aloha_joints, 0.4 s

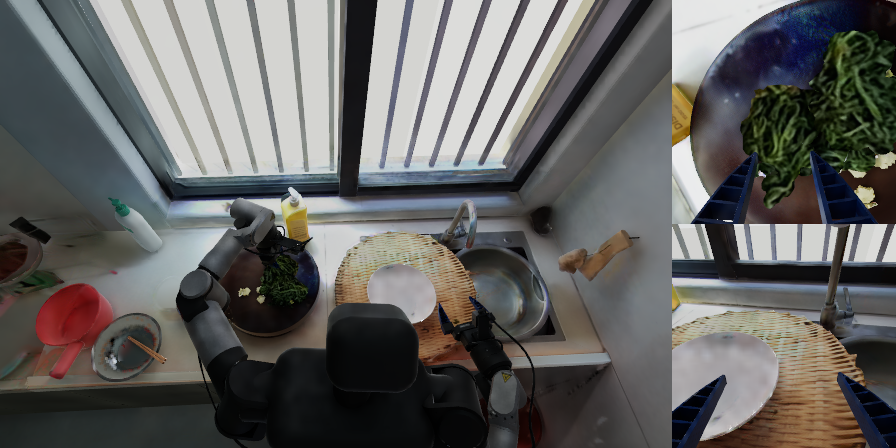R joints 38 -20 -30 -128 81 -41 26, 313 -355 149, 93 24 -28, 25 -97 -1, 102. L joints -74 55 -54 -65 -93 -89 -16, 475 239 124, -2 -14 -99, -99 15 0, 47. Camera -99 30 1244, 55 1 -84, 2 -100 1
[-1.298, 0.962, -0.946, -1.133, -1.616, -1.559, -0.276, 0.46, 0.665, -0.352, -0.527, -2.230, 1.416, -0.708, 0.458, 1.00]

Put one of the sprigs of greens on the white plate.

[-1.274, 0.944, -0.958, -1.119, -1.628, -1.525, -0.267, 0.46, 0.666, -0.354, -0.526, -2.230, 1.414, -0.704, 0.457, 1.00]
